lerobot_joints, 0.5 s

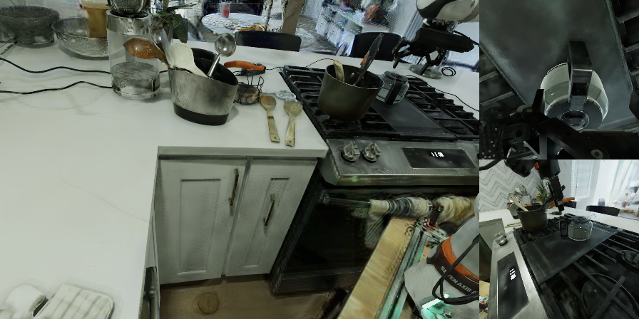R joints -30 4 -26 -109 -1 127 11, 361 -532 175, 9 -23 -97, 92 39 -1, 85. Camera 228 617 456, 44 -65 -63, -75 -64 14
{"j1.pos": -30.0, "j2.pos": 4.3, "j3.pos": -25.8, "j4.pos": -108.9, "j5.pos": -0.8, "j6.pos": 127.3, "j7.pos": 11.4, "grip.pos": 100}

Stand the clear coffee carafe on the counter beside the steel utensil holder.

{"j1.pos": -30.5, "j2.pos": 9.8, "j3.pos": -25.8, "j4.pos": -110.3, "j5.pos": 1.6, "j6.pos": 133.8, "j7.pos": 12.0, "grip.pos": 63}
